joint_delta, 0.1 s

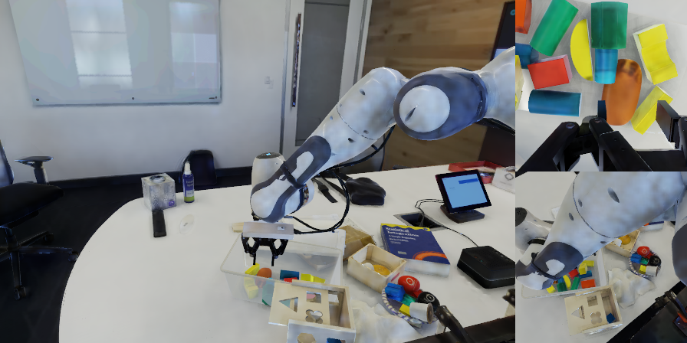R joints 31 60 -2 -84 2 144 48, 606 345 79, 0 0 -100, 34 94 0, 52. Camera -141 615 676, 89 -29 -36, -30 -95 3

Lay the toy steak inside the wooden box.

R501525501520500503500501
